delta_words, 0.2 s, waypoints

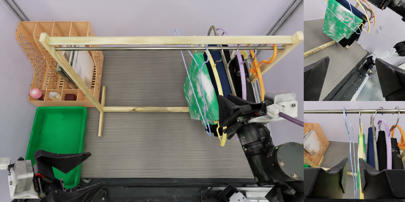R 183 447 183, -21 5 98, 97 11 20, 24. L -146 489 18, 79 -4 61, 54 -43 -72, 89. Camera 970, 0 93 37, 100 0 0

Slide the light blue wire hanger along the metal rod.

R left 11 up 16 away 17 tipaway 6 ccw 1 tipright 2 close 1
